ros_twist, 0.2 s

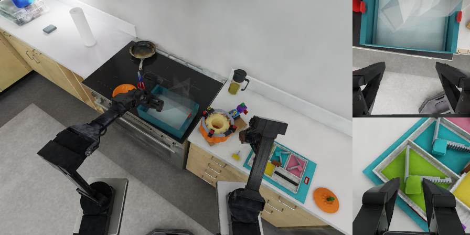R 357 -522 48, 10 -77 -63, -99 -13 0, 33. L 431 109 303, 43 -19 -88, -39 -92 1, 78. Camera -99 -23 1082, 51 2 -86, 5 -100 1

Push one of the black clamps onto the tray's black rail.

right_twist: {linear: {x: 0.020, y: 0.068, z: 0.205}, angular: {x: -0.15, y: 0.28, z: 0.30}}
right_gripper: {position: 0.033}
left_twist: {linear: {x: 0.000, y: 0.000, z: 0.000}, angular: {x: 0.00, y: 0.00, z: 0.00}}
left_gripper: {position: 0.078}
